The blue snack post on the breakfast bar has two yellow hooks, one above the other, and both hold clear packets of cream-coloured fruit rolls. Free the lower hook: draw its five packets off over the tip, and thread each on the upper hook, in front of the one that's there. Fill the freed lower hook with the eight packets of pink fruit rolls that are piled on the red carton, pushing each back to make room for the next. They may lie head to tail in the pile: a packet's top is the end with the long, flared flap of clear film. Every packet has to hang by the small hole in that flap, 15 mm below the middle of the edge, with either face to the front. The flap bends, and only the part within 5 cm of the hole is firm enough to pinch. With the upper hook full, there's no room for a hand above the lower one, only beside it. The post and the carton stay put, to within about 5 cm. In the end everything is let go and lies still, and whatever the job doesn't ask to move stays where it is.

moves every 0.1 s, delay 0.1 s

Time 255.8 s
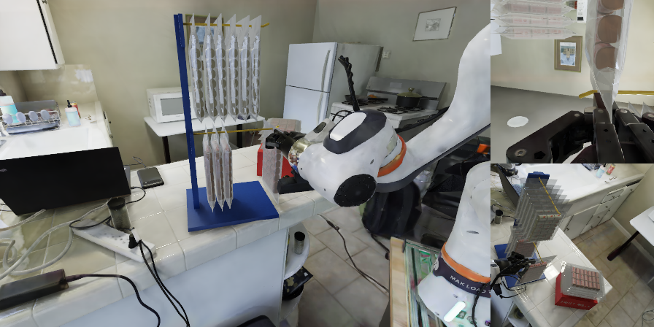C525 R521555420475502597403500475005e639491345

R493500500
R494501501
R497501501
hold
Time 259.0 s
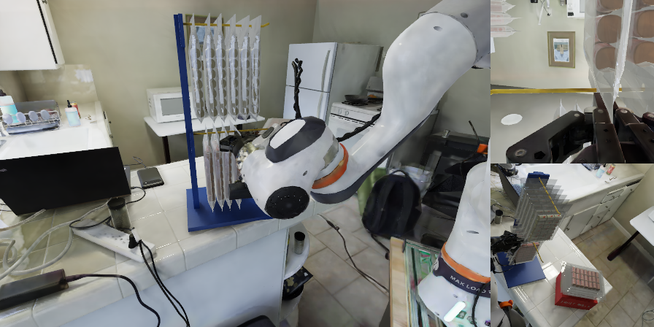C525 R493554414475499597403497475005e612494359

R495504498500501496511
R495504498500501497510
R496507499
R498510501
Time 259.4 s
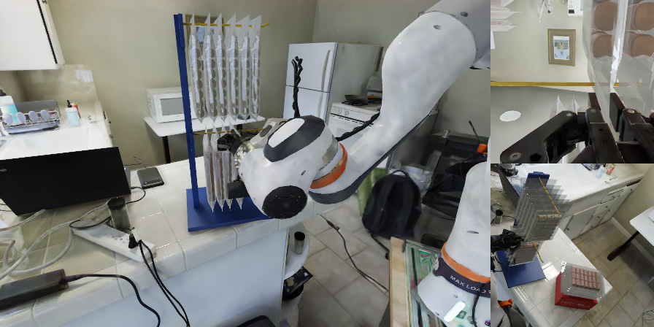C525 R491553413476499597403499476016e611495360

R500509502
R501506502
R501502501
hold
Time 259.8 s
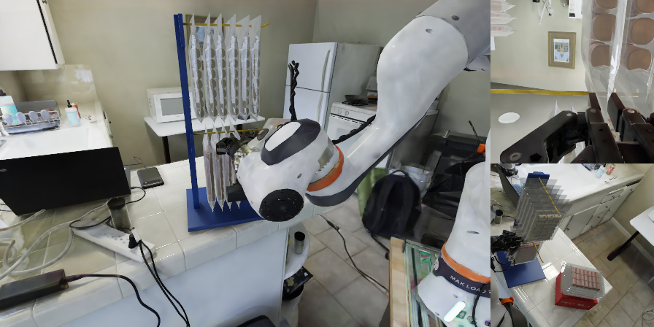C525 R491556414476500597403501476016e610495360

R501498499
R502499495
R504499491
R507499481
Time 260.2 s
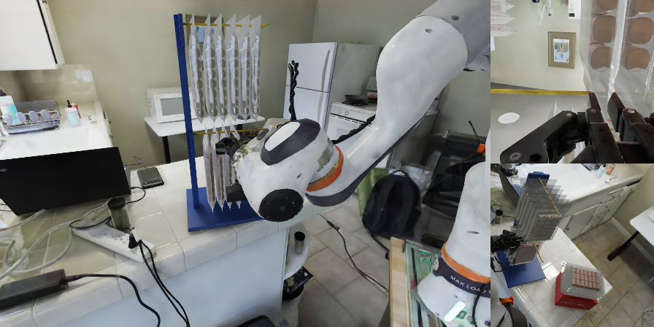C525 R491555413476500597403500476016e610495360

R510500473
R510500476
R511500476
R512500479
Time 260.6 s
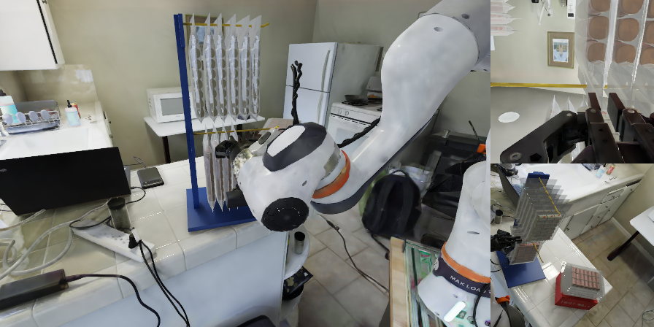C525 R491555407475500597403500475016e610495359

R512500481
R512500483
R512500487
R511500489
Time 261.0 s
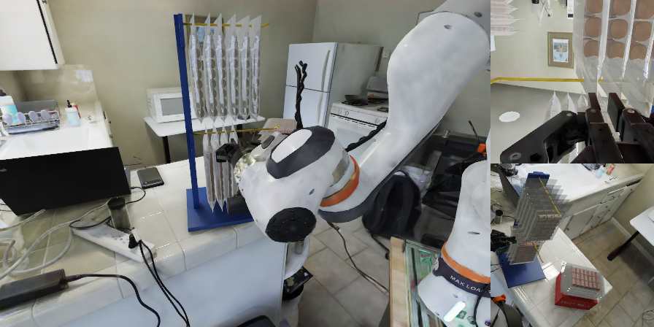C525 R492555401476500597403500476016e610495357

R511500491
R511500491
R511500490
R511500490
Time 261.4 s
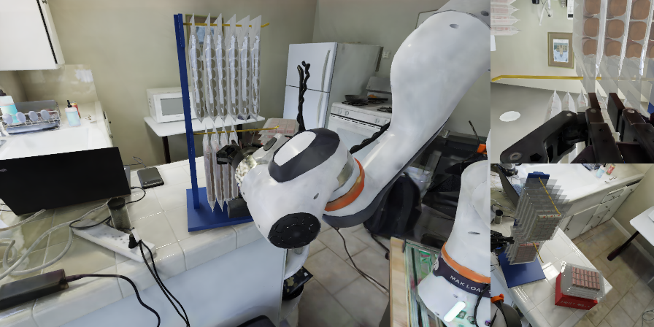C525 R493555398476500597403500476016e610495357

R511500493
R510500496
R509500499
R509500500
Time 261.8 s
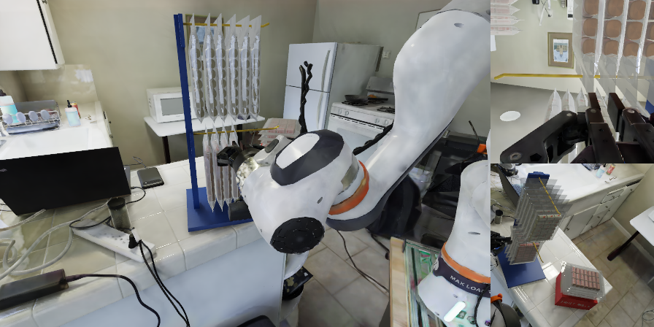C525 R493555396476500597403500476016e610495356

R509500500
R508499500
R507498500
R505498501
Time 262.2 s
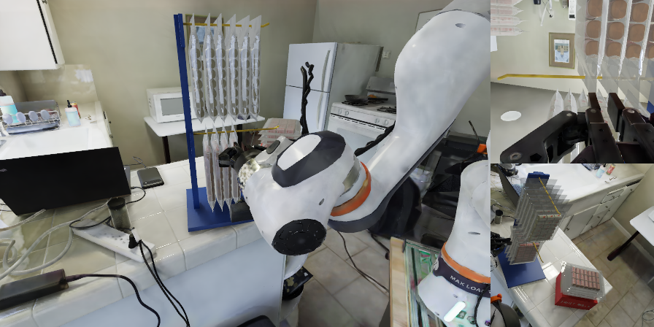C525 R495556396476500597403500476016e610495356

R503498502
R501499502
hold
R499502501
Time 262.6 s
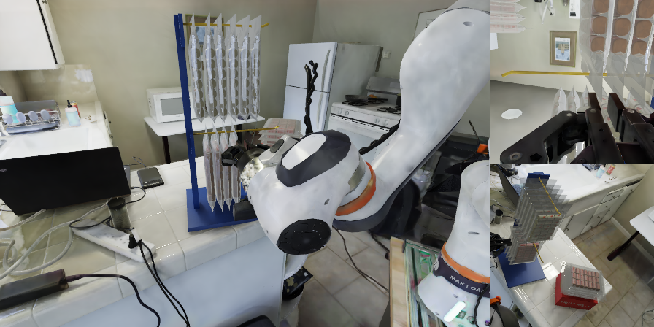C525 R496555396476499597403500476016e612495355

R498502500
R498502499
R498502499
R498502499
R498502500
R498502500
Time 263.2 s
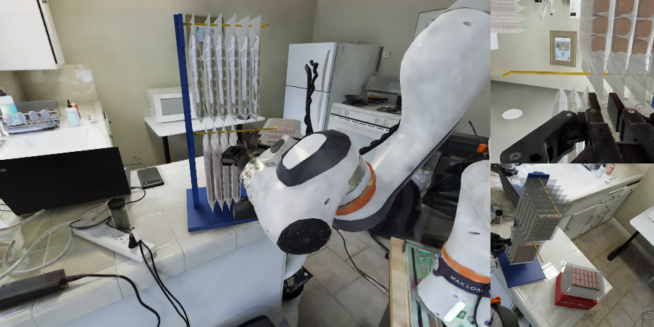C525 R496555396476499597403500476016e612494355

R498502500
R499501500
R499501501
hold
R514502499502499493500
R529504497503498487500
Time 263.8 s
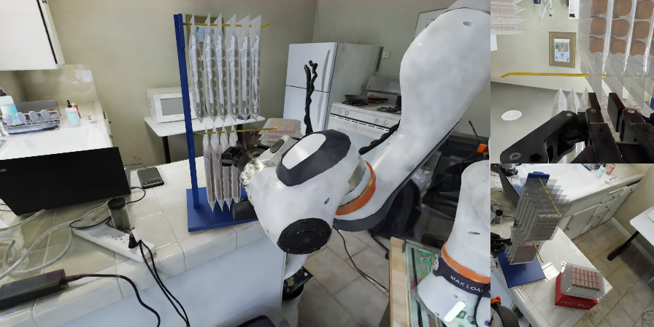C525 R496555396476500597403500476016e612494355

R529501497503498487500
R538495494505497485500
R543490491506497483500
R548490489506496481500
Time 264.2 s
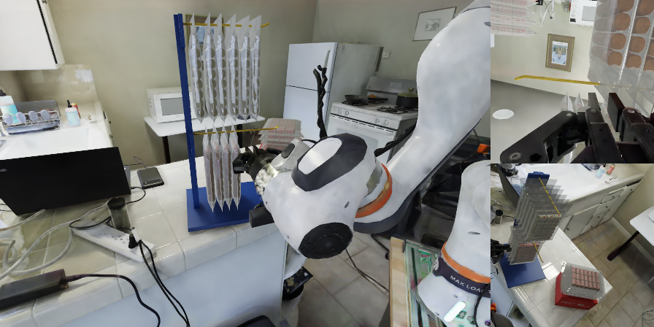C525 R503558395475502597404511475016e619493352

R553487489507496480500
R555485489507495480500
R554484489507495481500
R554481494506494480500
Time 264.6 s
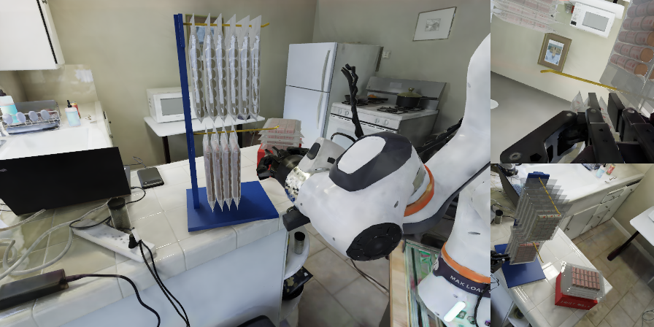C525 R516558392472504596409530472016e634492345

R554478499505493478500
R547479502504494481500
R544475510504493481500
R541474517503492479500
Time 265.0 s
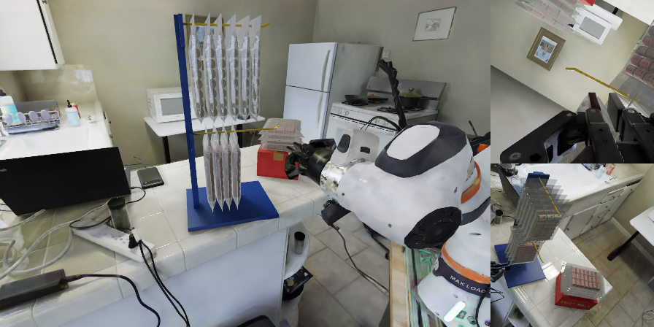C525 R530554392468507594419549468016e657495340

R533478517502493482500
R528478523502492482500
R523478527502491481500
R518479528502492482500
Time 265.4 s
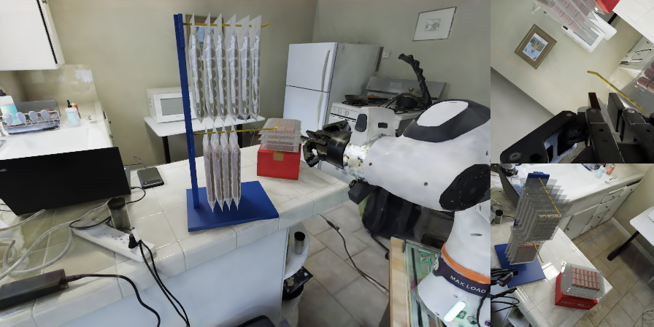C525 R538549400464514592431562464016e674502340

R514479534503491481500
R510481537504490481500
R508483538504490481500
R506489542505491480500
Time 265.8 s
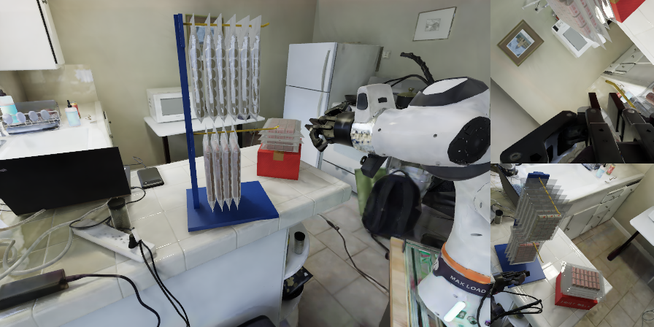C525 R542545409460519590443571459016e683506341

R504493545507491480500
R503496543507492481500
R502506543509493480500
R501513543511494479500
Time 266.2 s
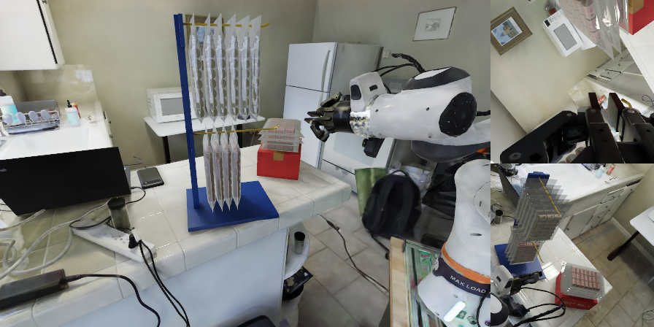C525 R544544423457523587461582458016e684507343

R499516537511495482500
R498525535512496482500
R497532533514496482500
R497532529513496483500
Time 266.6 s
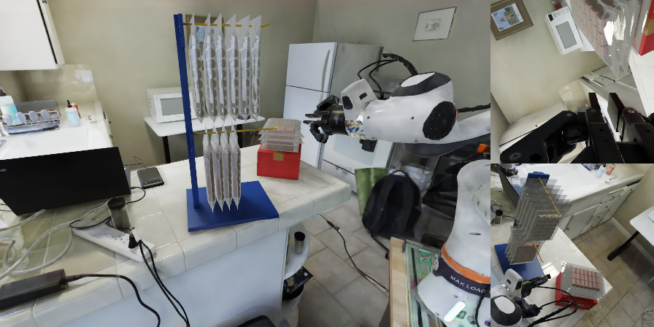C525 R545548431456521587475591466016e681505343

R496536528514497485500
R496538527515498486500e455476509
R496535525515499488500e454477510
R496531526517500491500
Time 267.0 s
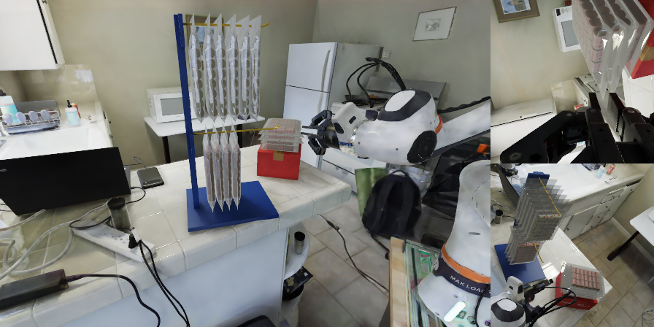C525 R546561438456516588493597478016e672499345

R493524524518499493500
R491519522517499495500
R491515519515498497500
R488507517511499498500
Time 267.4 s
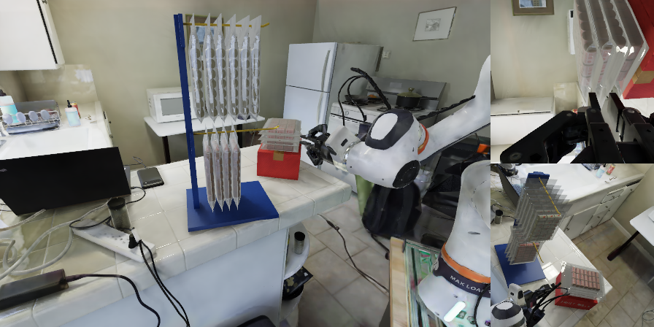C525 R547569444457508590499600491016e662495348

R487501516508499500500
R486496515506499501500
R485491515505498501500
R485491516505498501500
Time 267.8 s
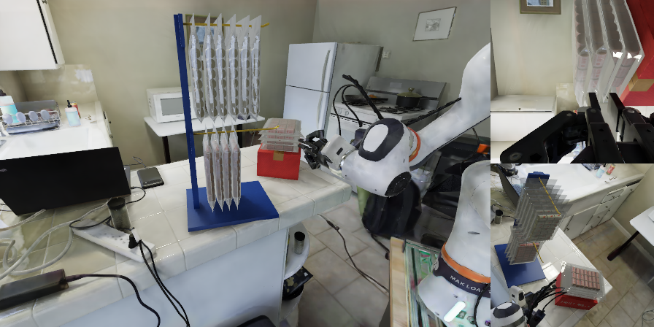C525 R546572447457505590501600495016e656493351

R485491516505499501500
R486492516504499501500
R487493514504499501500
R488493512504499501500
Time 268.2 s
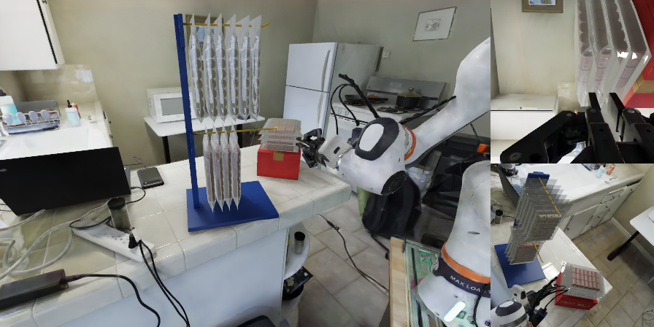C525 R545572449456504590501600496016e653492352

R490493510504499501500
R490492509504499501500
R491492508504499501500
R491492508504499501500
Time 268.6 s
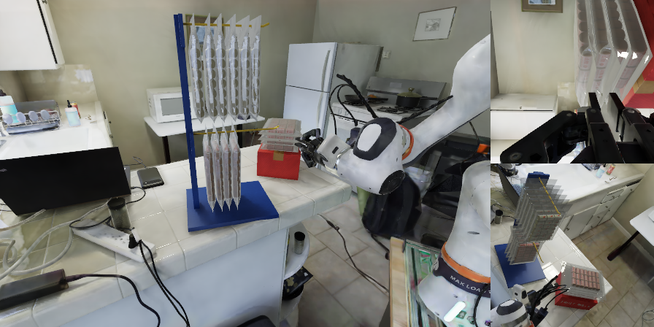C525 R544571450456503590501600497016e652492353

R492494507503499501500
R494497505
R496499502
R498500500
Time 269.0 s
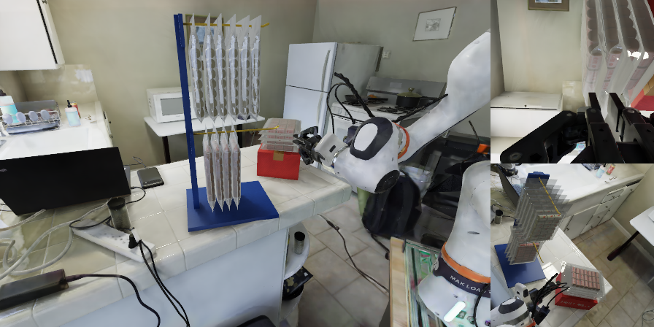C525 R542570452456500590500600500016e650491354

hold
R500499498
R500499497
R500499497
R500499497
R501499498
R501499498
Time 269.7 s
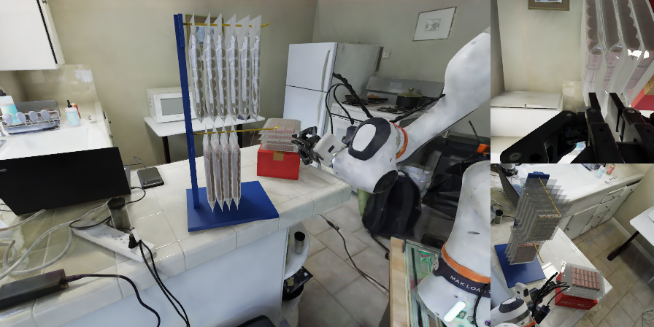C525 R542570452455500589500600500016e649491354

R502499499
R502499499
R501499500
R501500501
R499500505
R497500508
R494500512
R491501515
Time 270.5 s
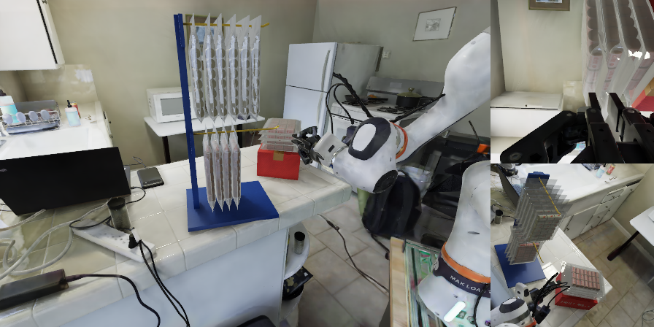C525 R542569453456500590499600500016e649491355

R490502514
R489504515
R489506515
R489506515
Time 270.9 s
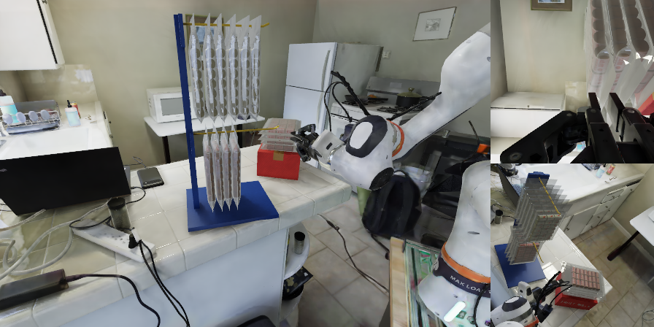C525 R541568456456499590499600501016e647491356

R490506515
R491506512
R491506512
R491506513
